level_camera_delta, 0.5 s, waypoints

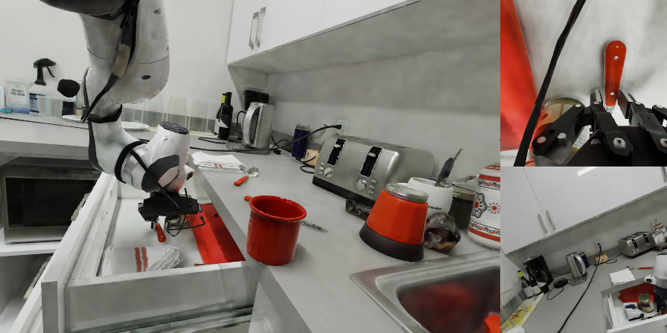R -219 389 695, -14 94 32, -91 0 -41, 28. Camera 222, 4 23 97, 99 -16 0

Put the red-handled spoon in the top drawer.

R507321498498503500499
